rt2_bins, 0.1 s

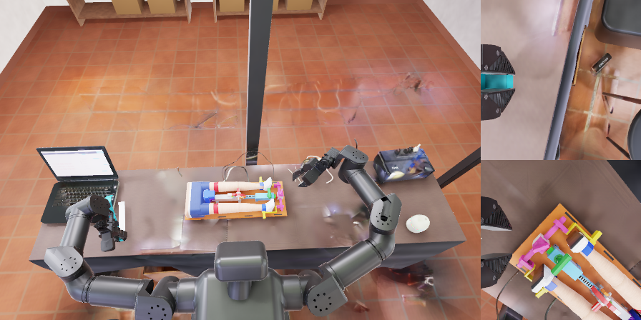R 497 -307 210, 6 30 -95, 72 65 25, 31. L 303 573 49, 0 0 -100, -21 98 0, 18. Camera -82 -1 1339, 53 -2 -84, -4 -100 0

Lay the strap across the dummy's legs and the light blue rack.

0 128 128 128 128 128 128 183 128 128 128 128 128 128 240
